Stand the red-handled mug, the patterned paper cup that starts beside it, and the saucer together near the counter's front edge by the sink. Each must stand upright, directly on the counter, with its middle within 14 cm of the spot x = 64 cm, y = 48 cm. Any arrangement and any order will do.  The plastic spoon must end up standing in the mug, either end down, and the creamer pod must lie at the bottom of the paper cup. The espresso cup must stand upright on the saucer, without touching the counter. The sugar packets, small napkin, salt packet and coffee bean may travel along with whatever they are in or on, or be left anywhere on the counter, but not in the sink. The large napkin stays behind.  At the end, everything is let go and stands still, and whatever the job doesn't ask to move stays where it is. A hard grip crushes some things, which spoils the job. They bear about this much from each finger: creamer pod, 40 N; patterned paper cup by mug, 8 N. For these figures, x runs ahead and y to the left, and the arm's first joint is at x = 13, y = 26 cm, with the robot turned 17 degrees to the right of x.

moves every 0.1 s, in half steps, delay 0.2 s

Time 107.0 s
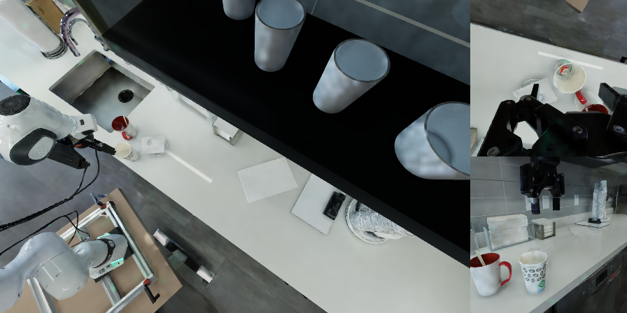C573 R362686314500600500406500533088e326602201

done
